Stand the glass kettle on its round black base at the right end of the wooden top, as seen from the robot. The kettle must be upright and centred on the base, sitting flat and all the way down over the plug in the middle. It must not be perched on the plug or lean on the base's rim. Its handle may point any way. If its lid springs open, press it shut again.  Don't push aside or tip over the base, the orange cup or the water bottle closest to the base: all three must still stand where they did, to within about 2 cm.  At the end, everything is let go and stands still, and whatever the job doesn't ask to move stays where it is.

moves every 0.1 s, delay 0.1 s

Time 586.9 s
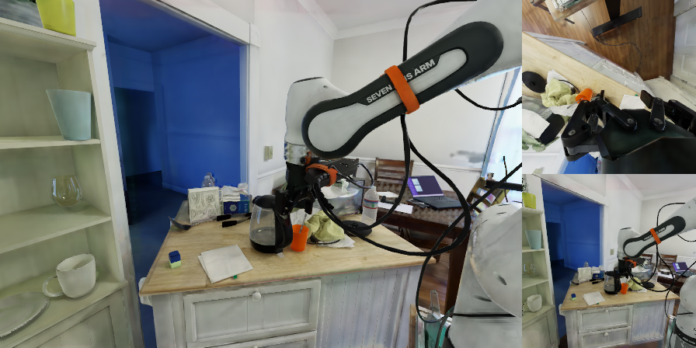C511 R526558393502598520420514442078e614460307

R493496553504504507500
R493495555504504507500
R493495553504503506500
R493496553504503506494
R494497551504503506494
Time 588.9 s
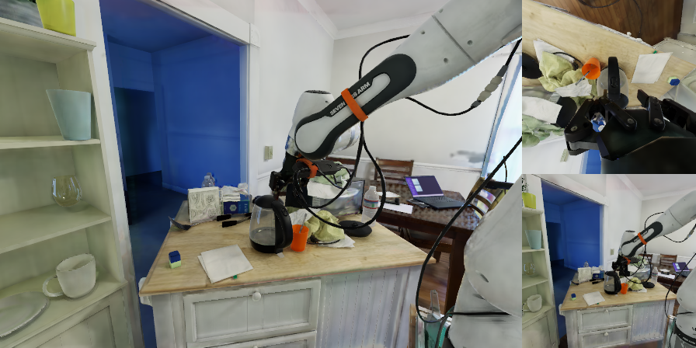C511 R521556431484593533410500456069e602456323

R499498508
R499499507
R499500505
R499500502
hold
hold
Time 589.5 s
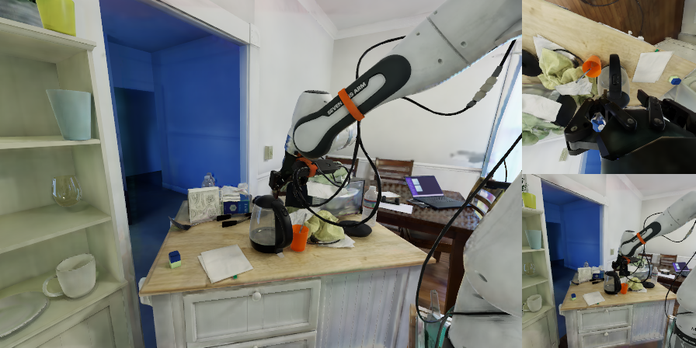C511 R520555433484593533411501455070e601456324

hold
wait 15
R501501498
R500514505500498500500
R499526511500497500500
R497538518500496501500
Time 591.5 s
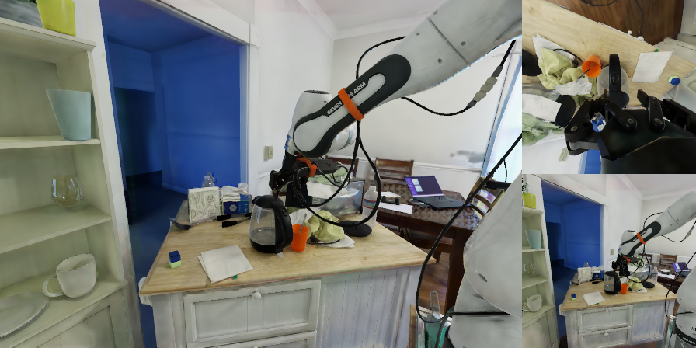C511 R520556433483593533411500454070e600456325

R496546523500496500500
R496540522
R494537520
R492531518
R492526517
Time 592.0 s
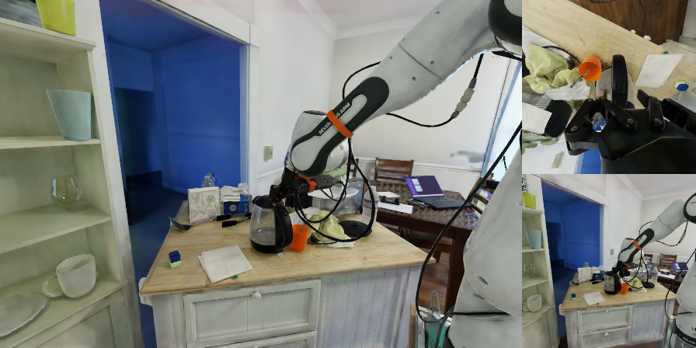C511 R520569437482593532413500451070e594457333

R493521516
R493518516
R494515515
R494514514
R495513513
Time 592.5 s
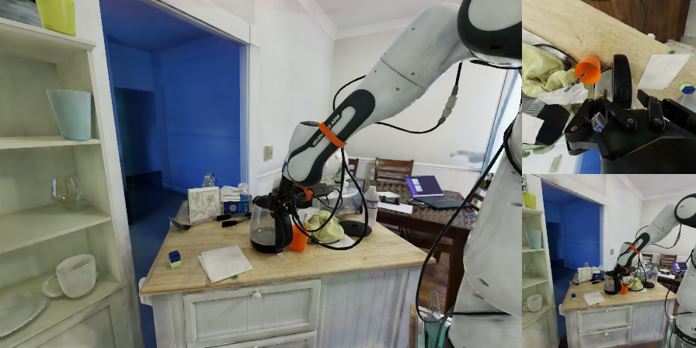C511 R519576439482593532413500451070e590458339

R495513513
R495512513
R495512513
R496509512
R496507511
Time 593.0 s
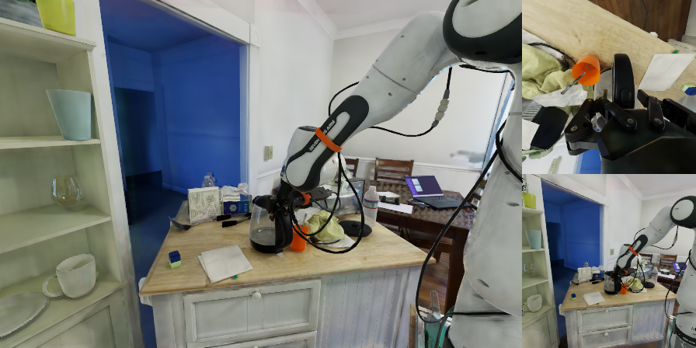C511 R518579441482593532413500451070e588458341

R497505510
R497503510
R497503509
R497503509
R498503508
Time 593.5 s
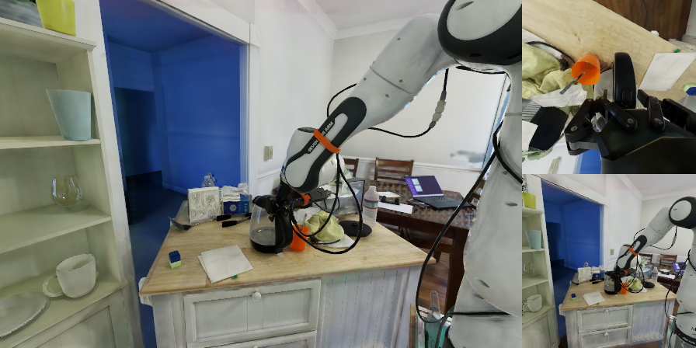C511 R518580442482593532413500451070e587459343

R498503505
R498502503
hold
hold
R499499498
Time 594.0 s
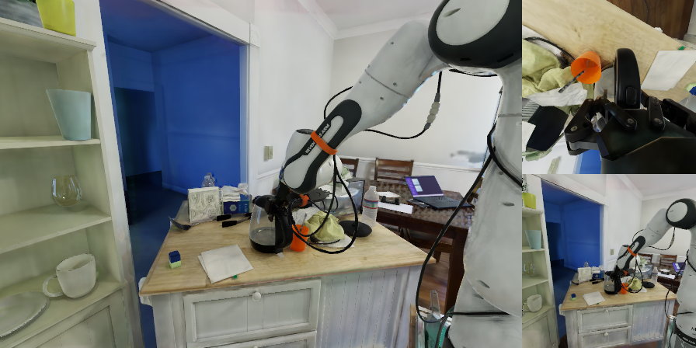C511 R517581444482593533413500451070e585459344

R500499498
R501499498
R501499498
R501499498
R501499498
R501499498
R501499498
R501499498
R501499498
R501499498
R501499498
R501499498
R501500498
hold
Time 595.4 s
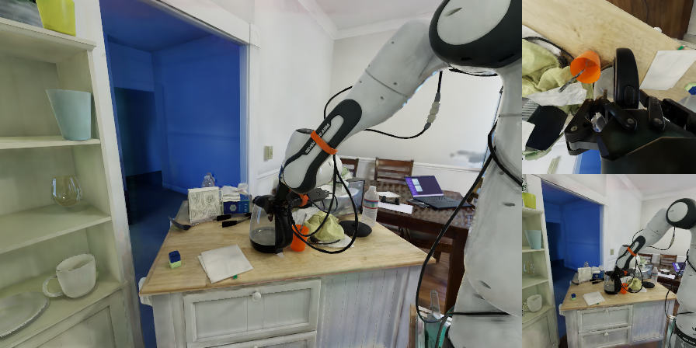C511 R517581443482593533413500450070e586459344

hold
hold
hold
hold
R500500501500500500460
R500500501500500500460
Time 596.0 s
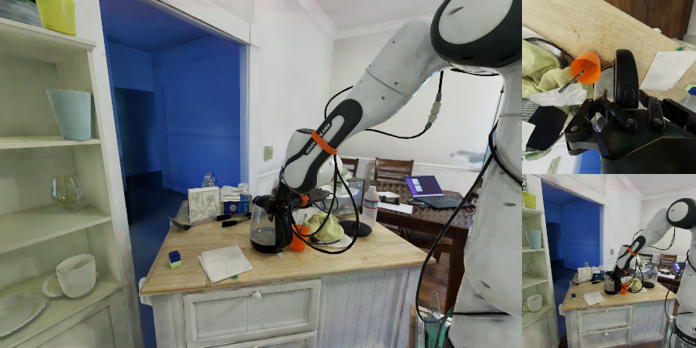C511 R517581443482593532413500450068e586459344

R500500501500500500460
R500500501500500500460
R500500501500500500460
R500500501500500500460
R500500501500500500460
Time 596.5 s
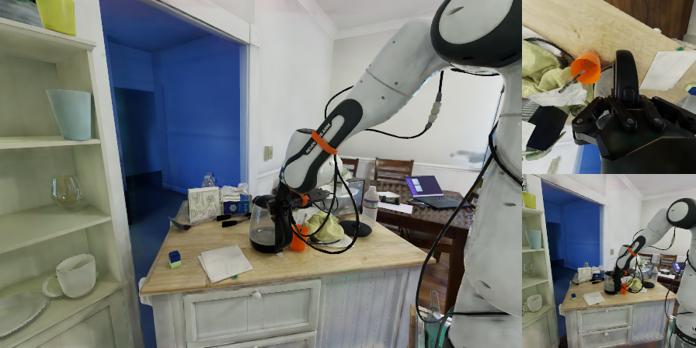C511 R517581443482593533413500451041e586459344

R500500501500500500460
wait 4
R495489500501500501490
R491477499502501502490
R485459497503501502490
R478441496504501502490
R477419497504501502490
R482427501505501502490
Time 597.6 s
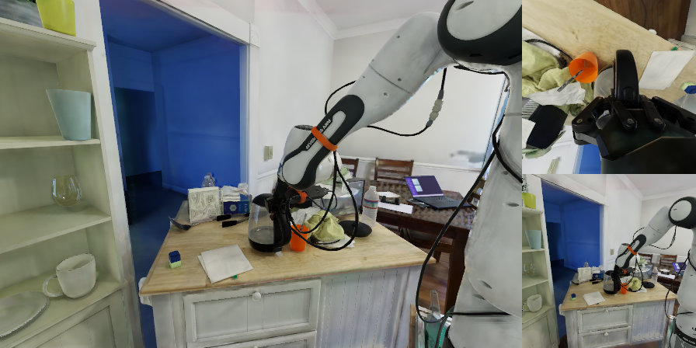C511 R515576441482593531413500451041e587458342

R487418504505501502490
R494414505505501502490
R497407506504501502490
R497423506504501502490
R511426501504502502490
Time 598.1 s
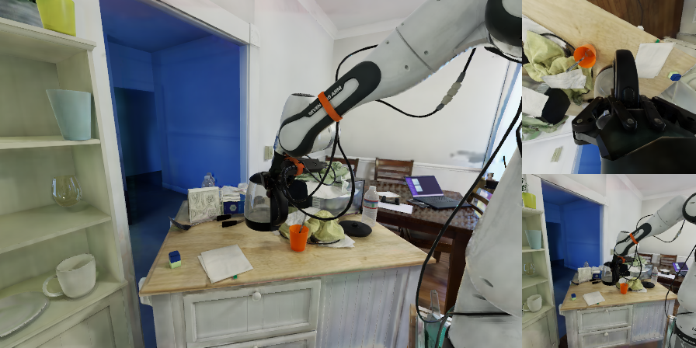C511 R512554441482593533413500451041e594457332

R524430496504503502490
R536439493503504502490
R543444493504505502490
R546451493504505502490
R536462494505504501490
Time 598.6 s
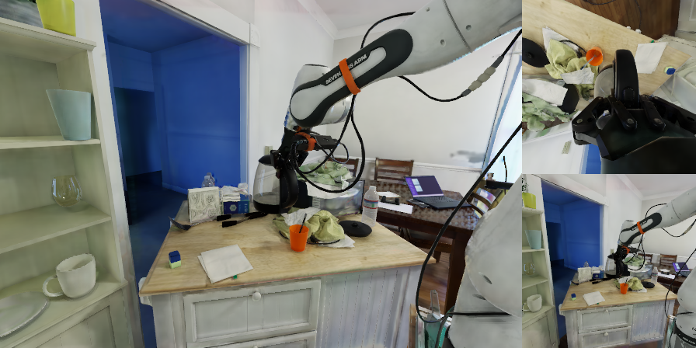C511 R521537438483593533410499456041e603457323

R538472495505506501490
R541479497505508501490
R548482499505510500490
R540482501505509500490
R542482501506511500490
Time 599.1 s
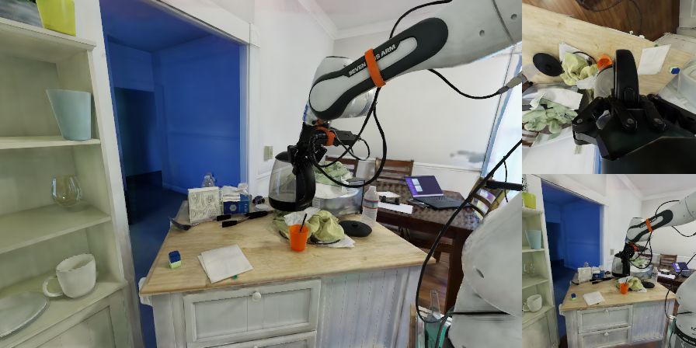C511 R535535435485593533407498463041e610458314

R544482501507512500490
R549484500507514500490
R541483501507511499490
R542483502506512499490
R544483502506513499490
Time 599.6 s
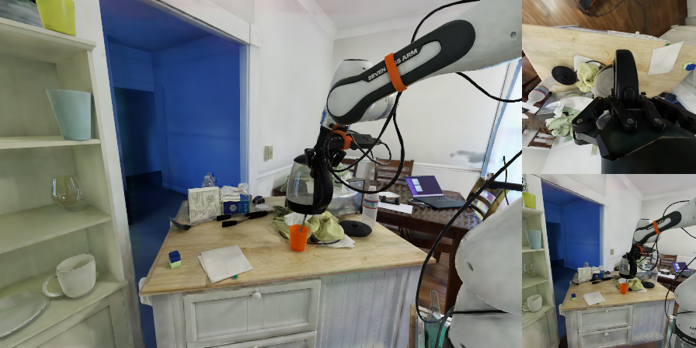C511 R550537434490593534403498475041e613460307

R549484503506514499490
R541483505507511499490
R541484511507510499490
R541486517507509499490
R545487524507510499490
